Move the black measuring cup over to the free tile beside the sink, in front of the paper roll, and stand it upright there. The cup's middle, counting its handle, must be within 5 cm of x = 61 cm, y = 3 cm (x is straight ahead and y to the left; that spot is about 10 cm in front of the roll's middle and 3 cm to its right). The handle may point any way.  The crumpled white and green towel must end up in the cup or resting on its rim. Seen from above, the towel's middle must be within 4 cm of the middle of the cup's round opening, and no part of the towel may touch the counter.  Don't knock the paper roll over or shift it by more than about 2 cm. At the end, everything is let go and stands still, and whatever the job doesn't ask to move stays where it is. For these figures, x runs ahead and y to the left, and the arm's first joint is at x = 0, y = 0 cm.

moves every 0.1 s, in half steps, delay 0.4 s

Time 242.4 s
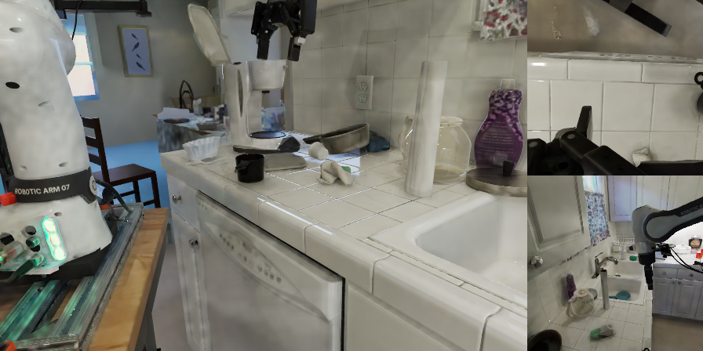C516 R503499427484598494439495579088e402406396

R455560562514466486500
R455560562514466486500
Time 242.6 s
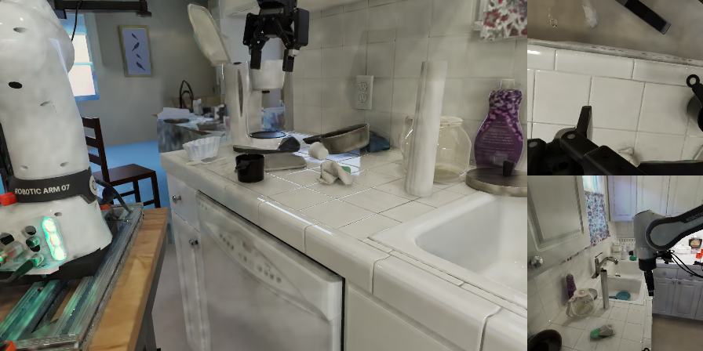C516 R500504431487599495433494574088e400406395

R454560563515464484500
R457558560515466487500
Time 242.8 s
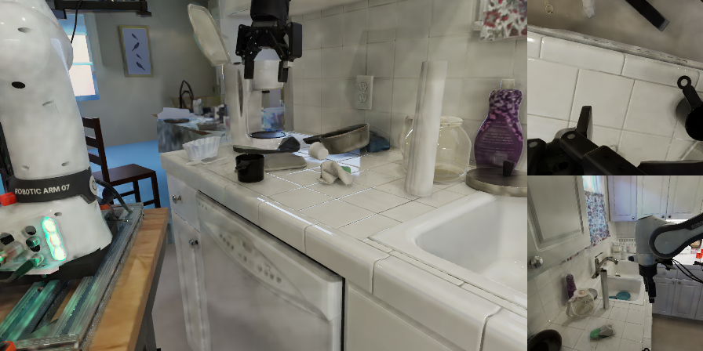C516 R498509436489599497426494567088e398406394

R454558560515464487500
R457558560515466487500
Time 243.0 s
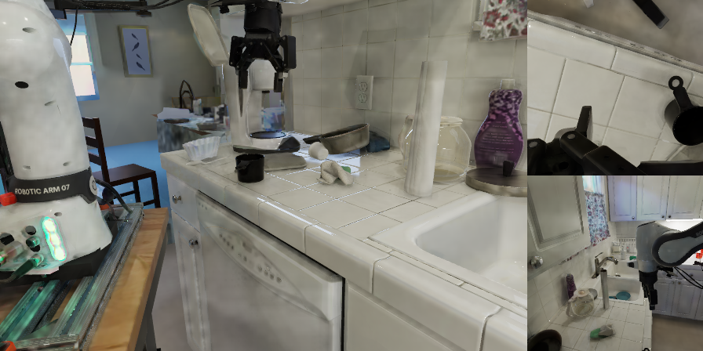C516 R495514441492600499421494561088e398406394

R460556558515466487500
R470542541512476490500
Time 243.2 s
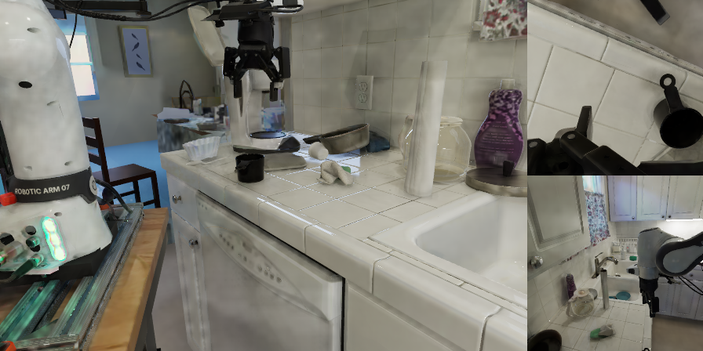C516 R492518445495600501416495554088e397406393

R476538536509478492500
R480532532509482492500
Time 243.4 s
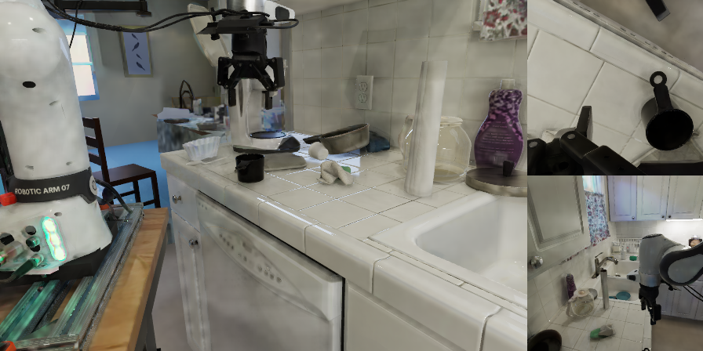C516 R490523450497600504411496546088e397406393

R483530533508482494500
R483528530508484494500
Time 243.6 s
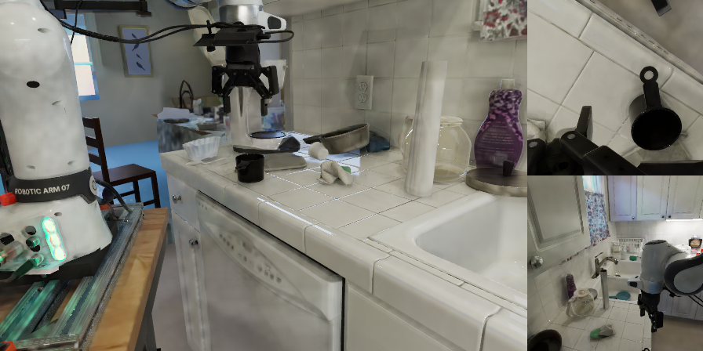C516 R487527454499600506408497539088e398406393

R485524526506486495500
R485522523507488496500
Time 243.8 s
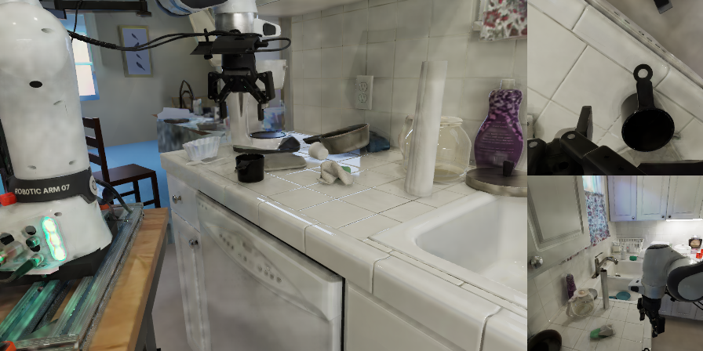C516 R485529456501600508406498534088e398406393

R488518520507490496500
R488518520507490496500
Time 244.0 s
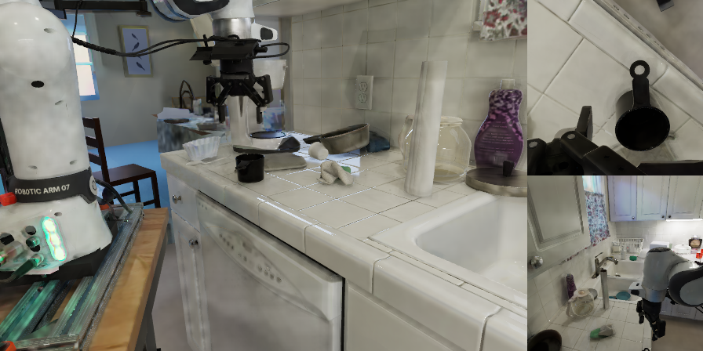C516 R484532458502600509405499530088e399406393

R490516519506490495500
R490514516505492496500
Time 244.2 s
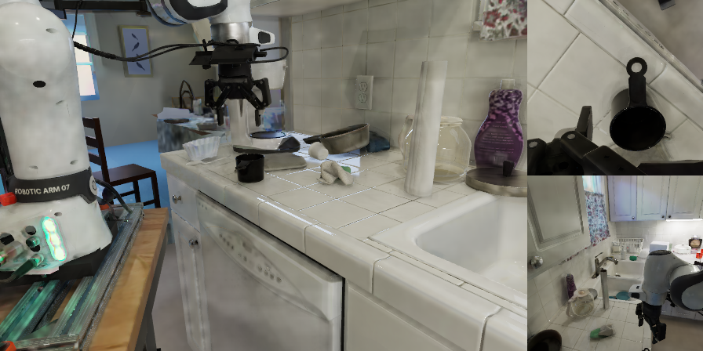C516 R483533460502600510404499528088e400406393

R492510512505494496500
R492508509504496499500
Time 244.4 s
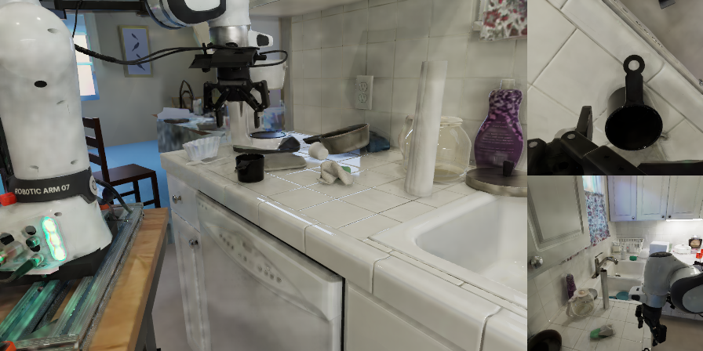C516 R483534461502599511403500526088e401406394

R495504507
R495504507
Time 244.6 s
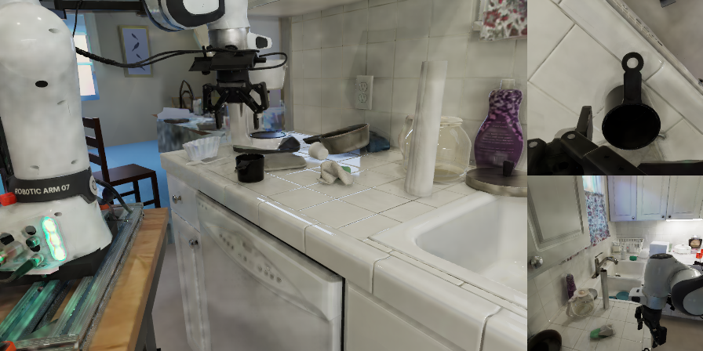C516 R482535462503599511403500524088e402406394

R497502505
R497502505
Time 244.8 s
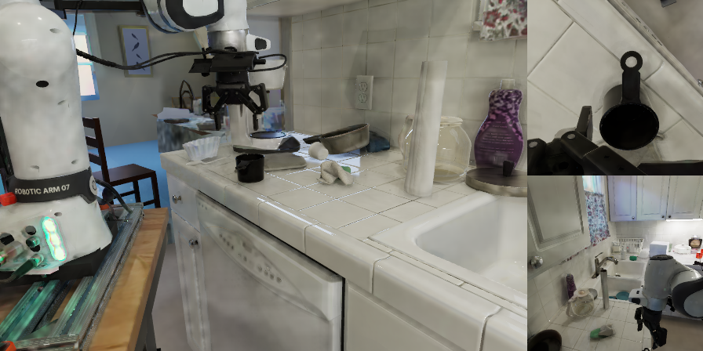C516 R482536462503599511403500523088e402406394

R497502505
R497502503
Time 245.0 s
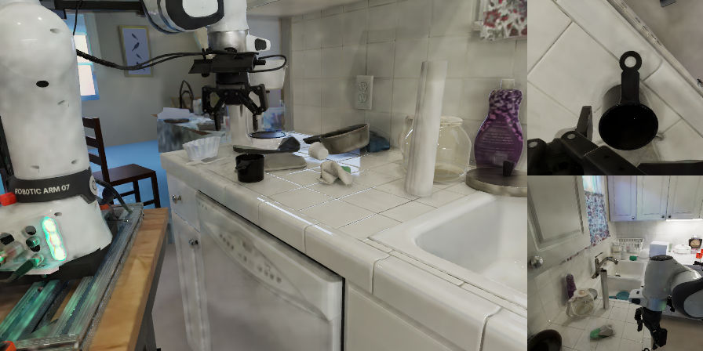C516 R482536462503599512403500523088e402406394

hold
hold
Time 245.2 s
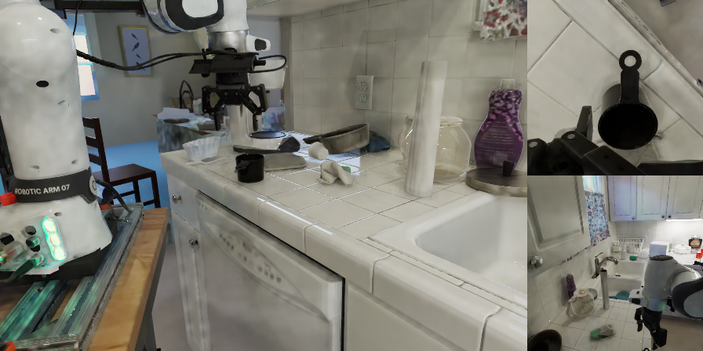C516 R482536463503599512403500522088e402406394

hold
hold
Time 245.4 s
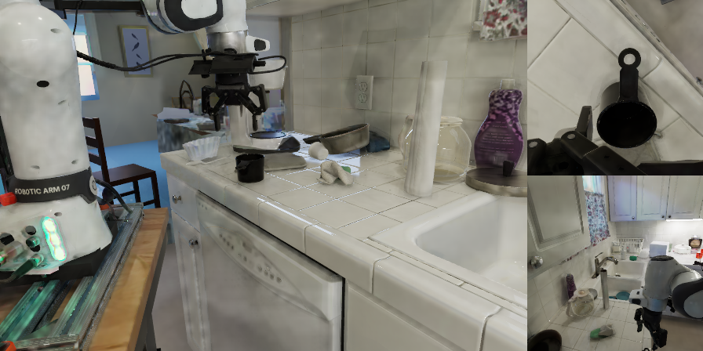C516 R481536463503599513402500522088e402406394

hold
R507528502500500500460
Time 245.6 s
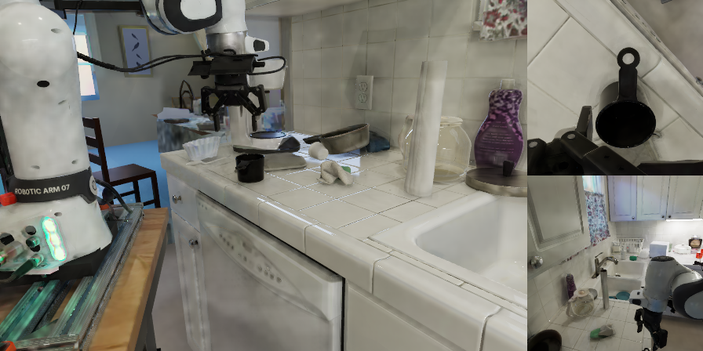C516 R481536463503599513402500522088e402406394

R514556507500500500460
R515572508500500500463
R513592512498500501473
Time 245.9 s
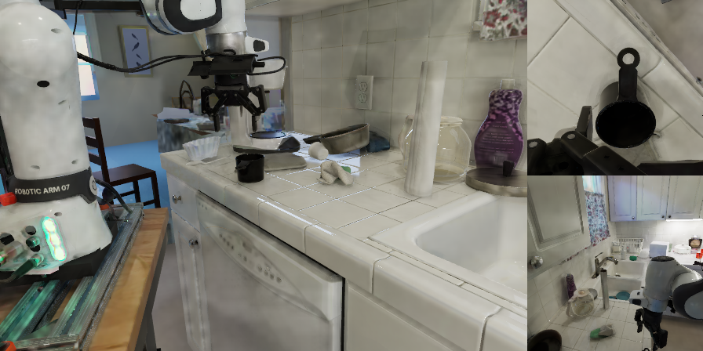C516 R481536463503599513402500522088e402406394

R512600514498500501484
R509584514497500503494
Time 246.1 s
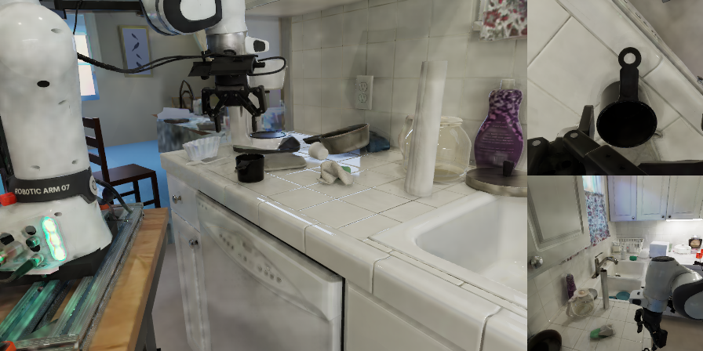C516 R482537463504599514402501522080e403406395

R508570512
R509554514
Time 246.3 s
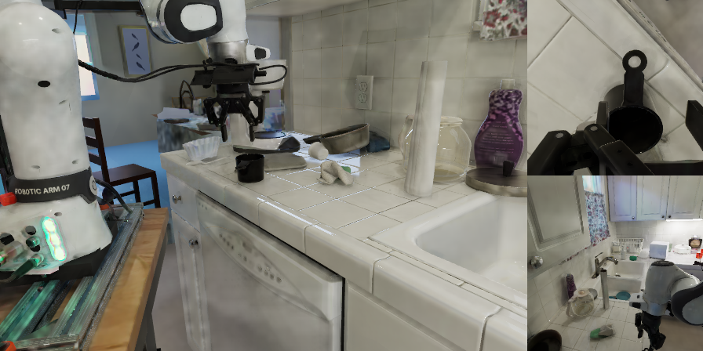C516 R483542464505599514402501522060e407405398

R510538515
R509528516
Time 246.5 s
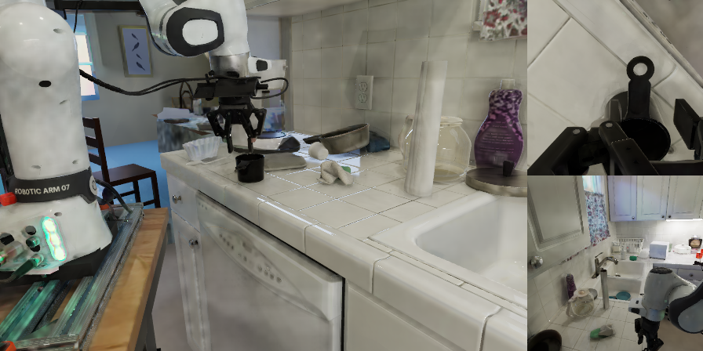C516 R483550464505599514402502522049e415406403

R507520515
R507514515
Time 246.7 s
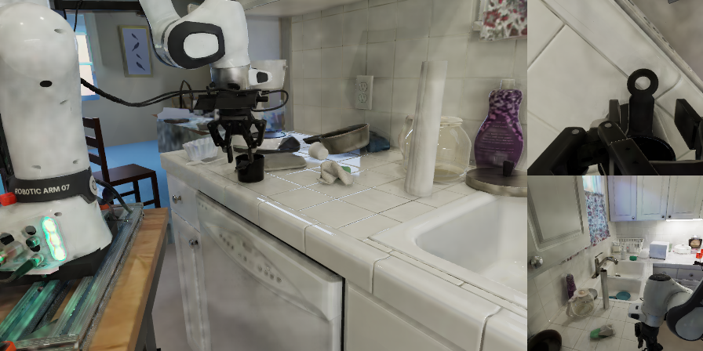C516 R483554464504599513402501522049e418406406

R508508512501500502460
R508506512501500502460
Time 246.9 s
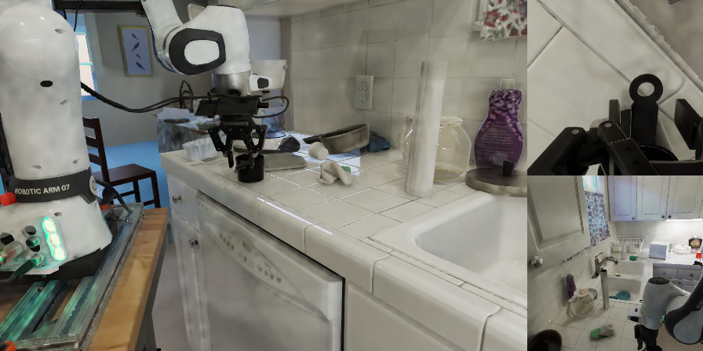C516 R483557464504599513402501522049e421407409

R506504510501500502460
R505502512500500500464
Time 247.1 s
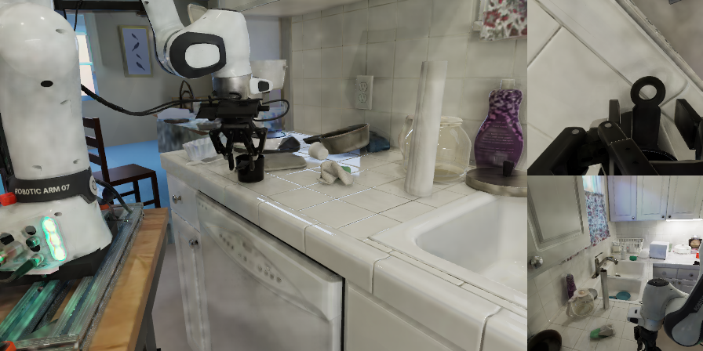C516 R483558465504599513402501522049e422407410

R505502512500500500474
R503502510500500500479
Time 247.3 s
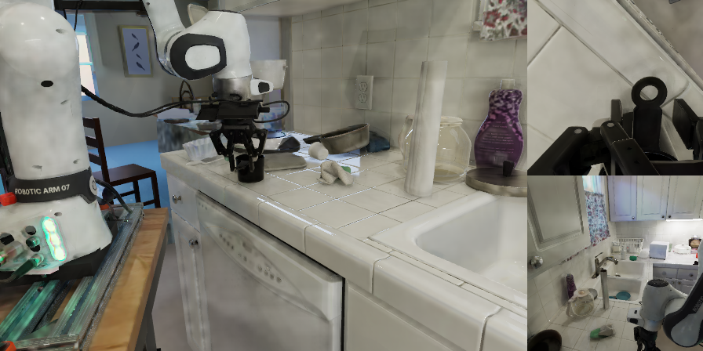C516 R483558465504599513402501522041e423407410

R502502506498500501479
R503502503498500501479
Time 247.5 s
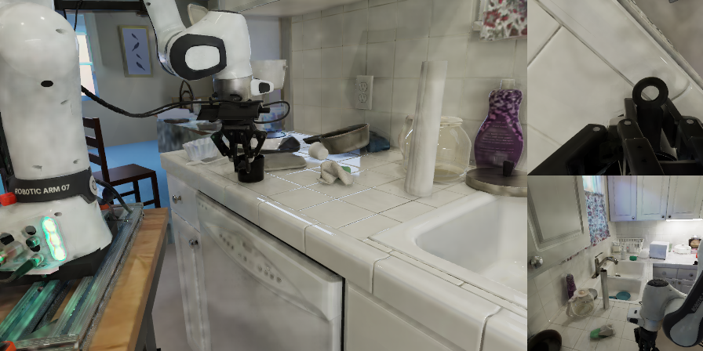C516 R484558465504599513403501522021e423407410

hold
hold
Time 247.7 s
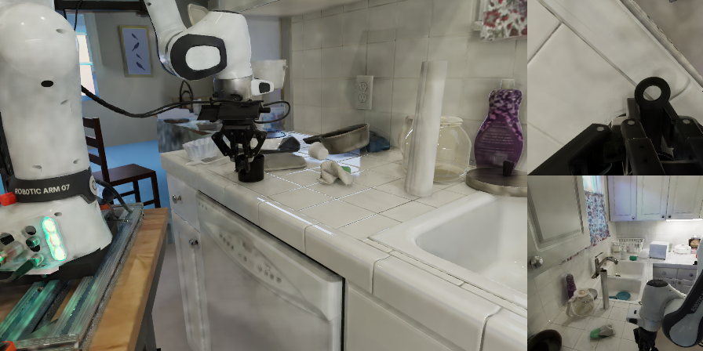C516 R484558466504599514402501522021e423407410

R497502497
R495502497
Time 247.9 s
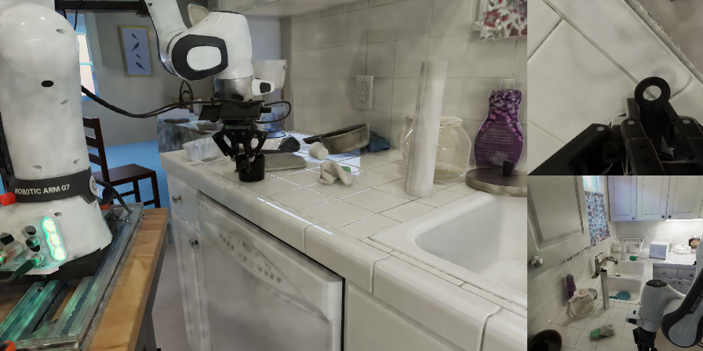C516 R484558466504599514402501522021e424408411

R496490495
R496478495
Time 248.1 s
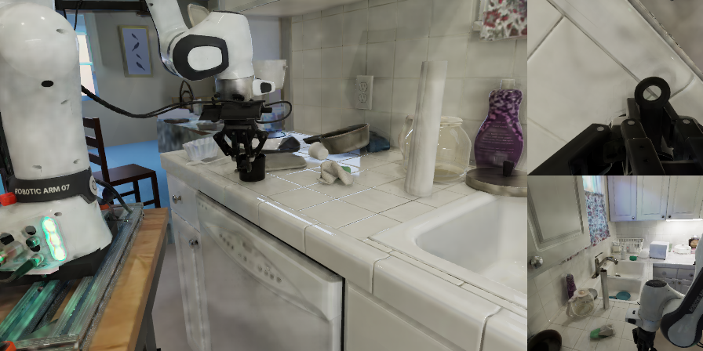C516 R484559467504599514402501522021e424408411

R504450489
R513422484
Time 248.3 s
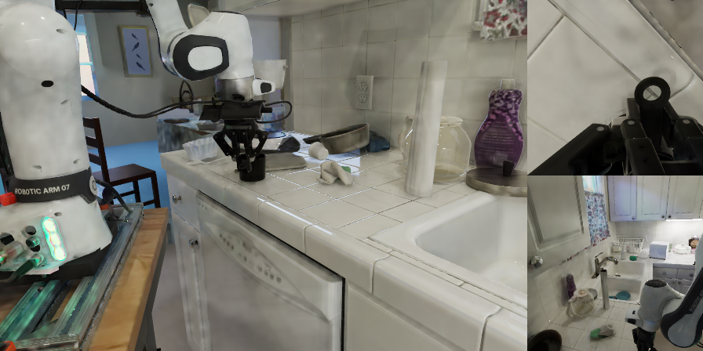C516 R484559467504599514402501522021e424408411

R523396478
R526382472
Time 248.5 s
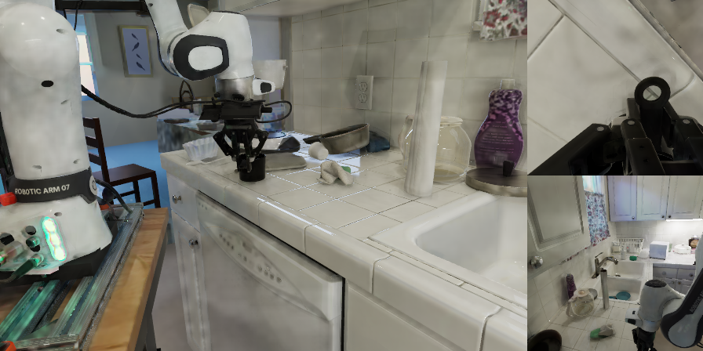C516 R484558467504599513402501522021e424408411

R518408475
R506438479
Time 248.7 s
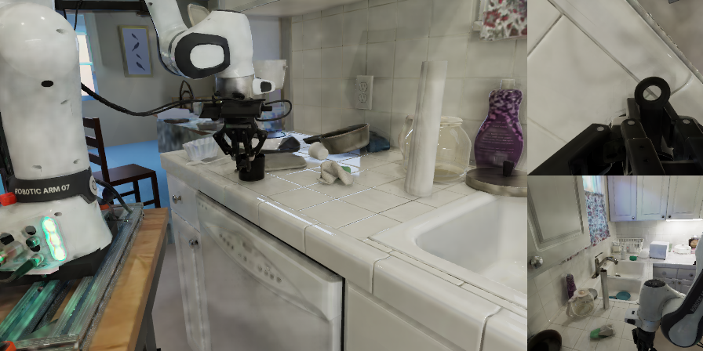C516 R484557467503599512402501521021e423407410

R497466484
R492484488
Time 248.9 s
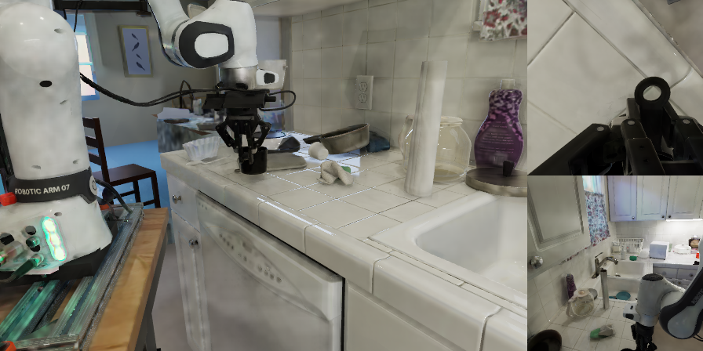C516 R487550466503599512402500521021e418406406

R492490488
R494490490
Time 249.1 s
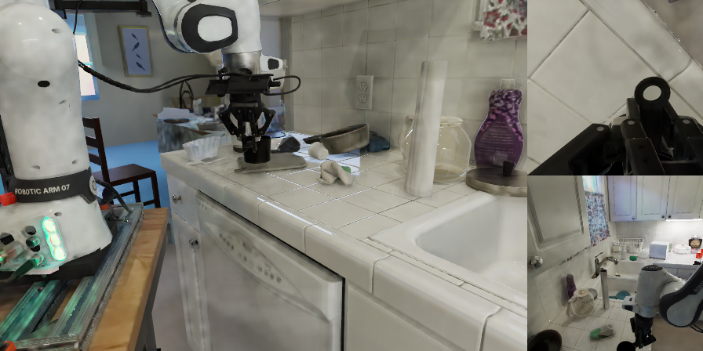C516 R489545465503599513402500522021e415406403

R495490491
R496492493
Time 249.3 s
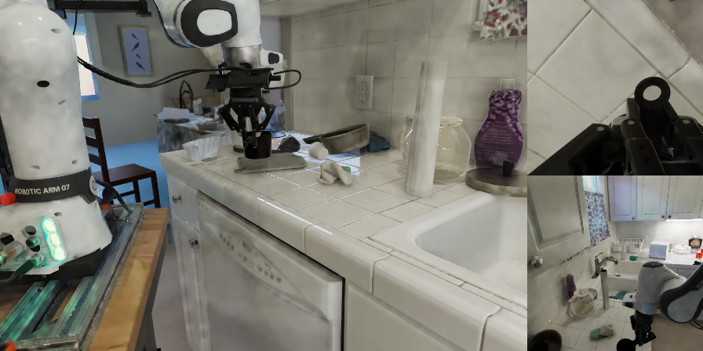C516 R489543465503599513402501522021e413405402

R497494497
hold
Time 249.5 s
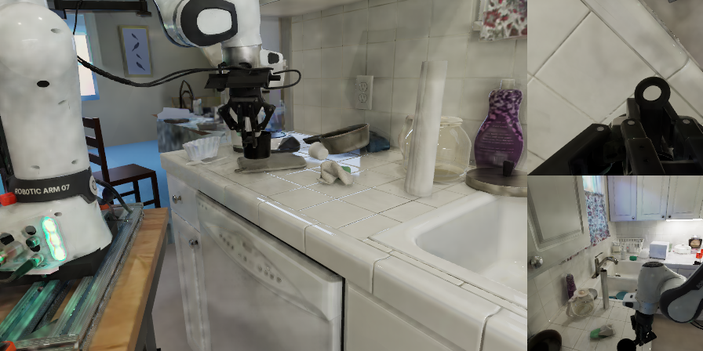C516 R489543464503599513402500522021e413405401

hold
hold
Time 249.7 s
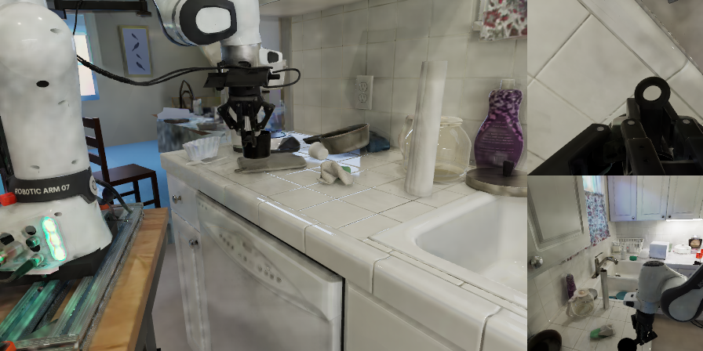C516 R488542463503599513402500522021e412405400

R500504503
R500504503
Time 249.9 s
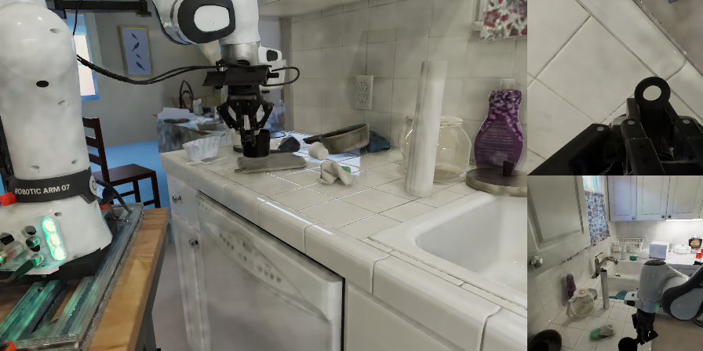C516 R488542463504599513402501522021e411405400

R501502502
R503502503
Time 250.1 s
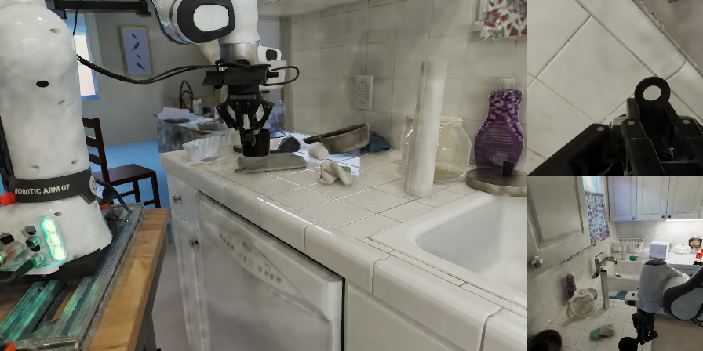C516 R488541463504599513402501522021e411405400

R503502503
R503502503
R503502503
R527502485
R551502467
R573502454
R590502445
R593504442
R593504445
R591506447
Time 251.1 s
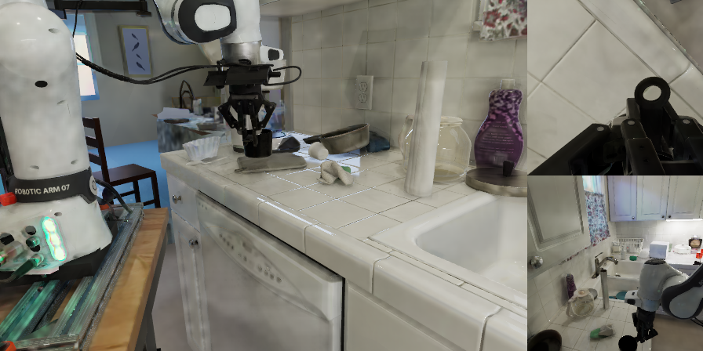C516 R490541461504599513403501523021e411405400

R591506447
R591506447
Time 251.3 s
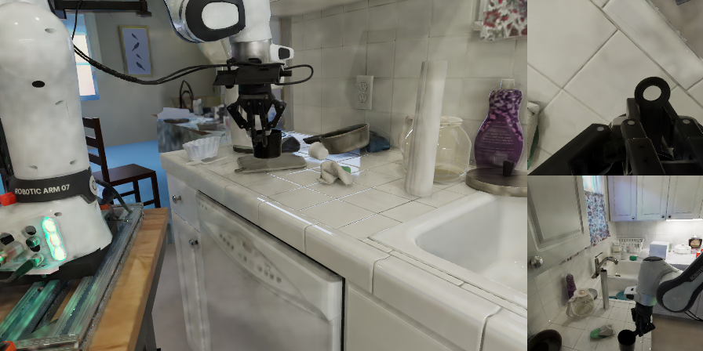C516 R496541456505599513403501524021e413405400

R591504447
R591504447
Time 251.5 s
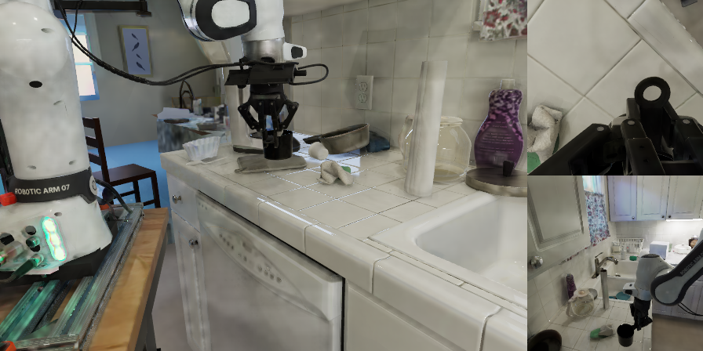C516 R503541452505599513403501524021e416406401

R592504448
R592506448
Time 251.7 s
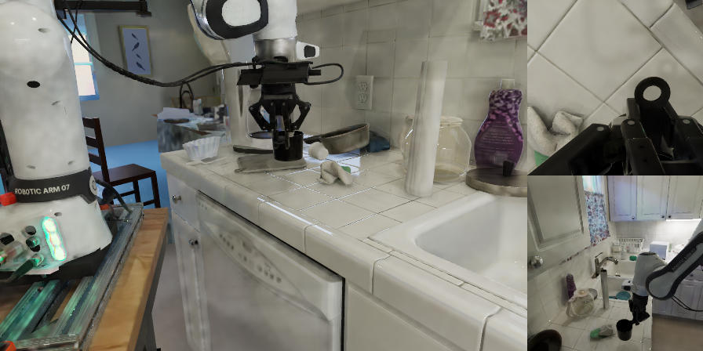C516 R509541448505599513403501524021e420406401

R592506448
R592506448
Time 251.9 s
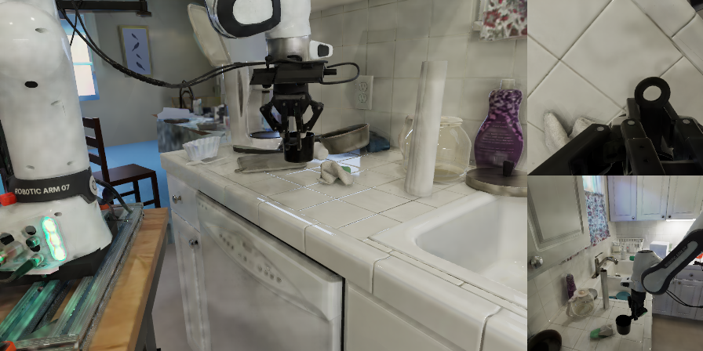C516 R515541443505599513403502524021e423407402

R594508450
R595508451504496502490
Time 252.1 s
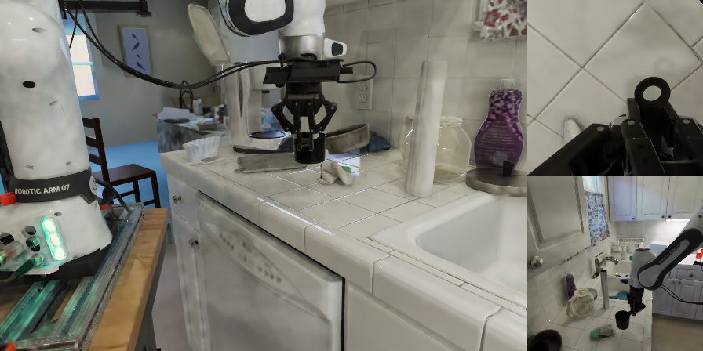C516 R521541439505599512403502524021e426407403

R593510452504496502490
R590526455
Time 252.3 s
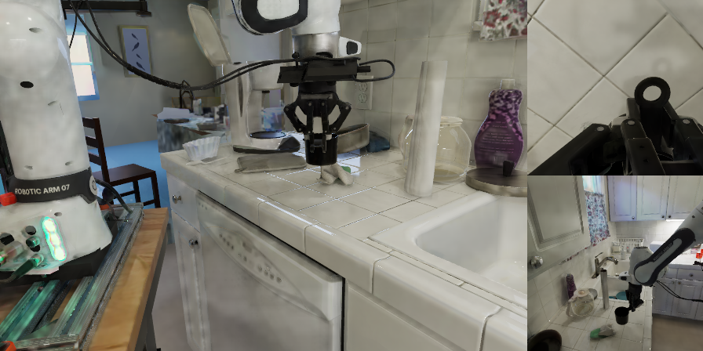C516 R527541434505599511403502523021e430408403

R584542457
R577554464
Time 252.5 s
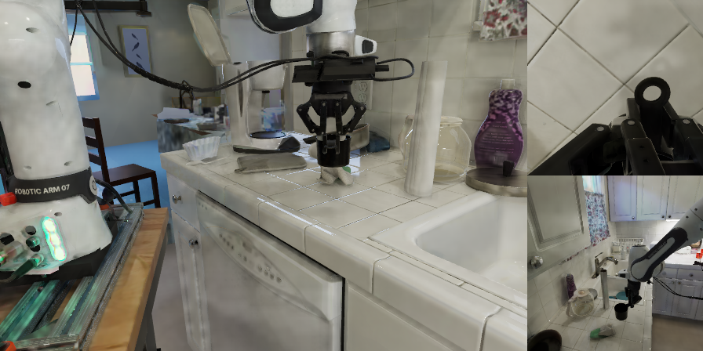C516 R534541429505599511403502523021e435410404

R559548476
R544550487
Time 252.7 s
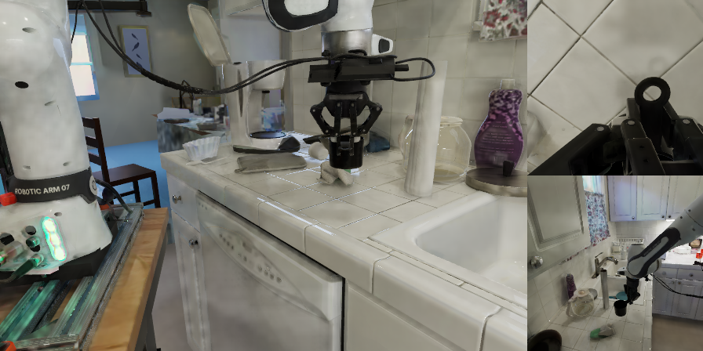C516 R539541426504599511403502523021e438411404

R533546496
R527544498
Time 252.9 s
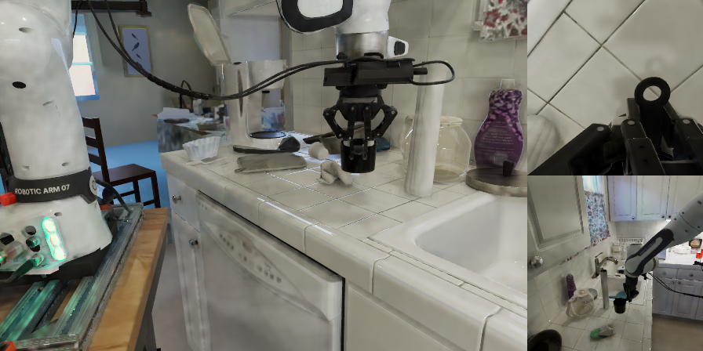C516 R545544421504599512403501523021e444413405

R526540499
R526536499505498496490
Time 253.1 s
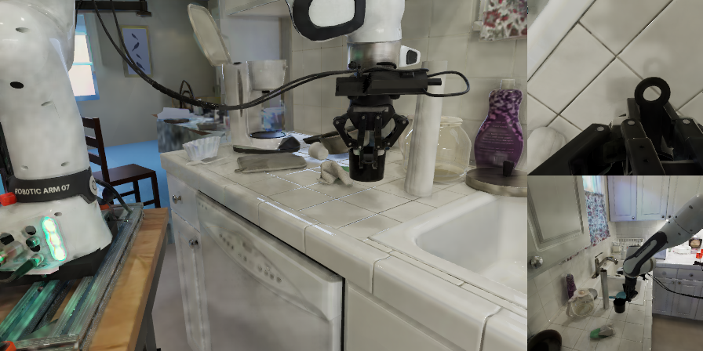C516 R547547420503599511403501523021e447415406

R524532501505498496490
R524528501503498495490
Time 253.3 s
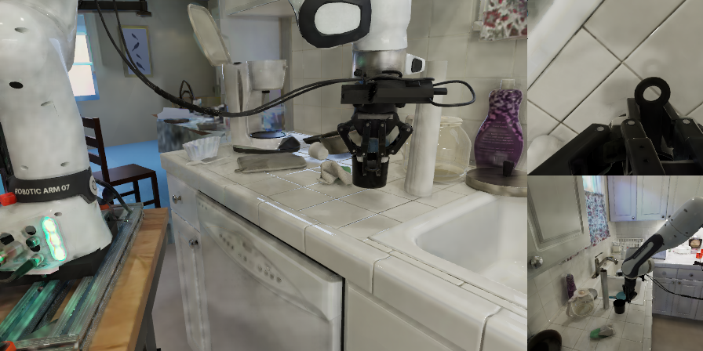C516 R548550419502599511403500523021e450417407

R524526501503498495490
R523524502505498493490
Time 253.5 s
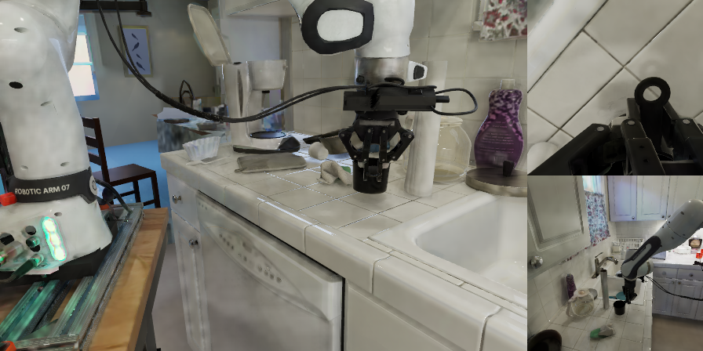C516 R549553419501599511403499523021e452418407

R523524502505498493490
R520518502505498493490
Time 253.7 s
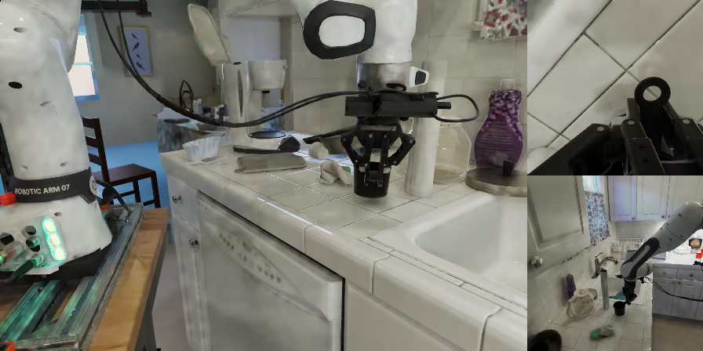C516 R549555418501599512403498523021e454419407

R520514502503498495490
R518508503503498495490
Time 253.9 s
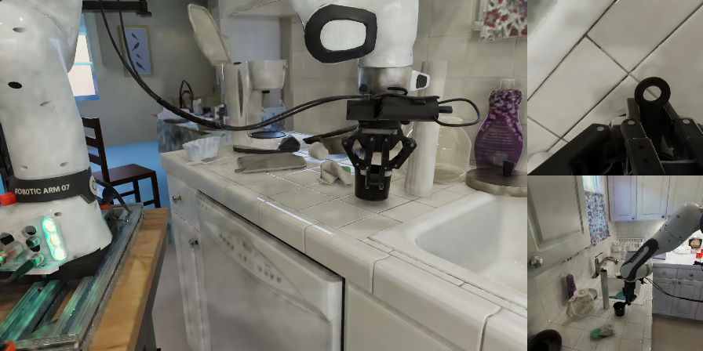C516 R550556418501599512403498523021e455420408

R517508504503498495490
R515508503503498495490
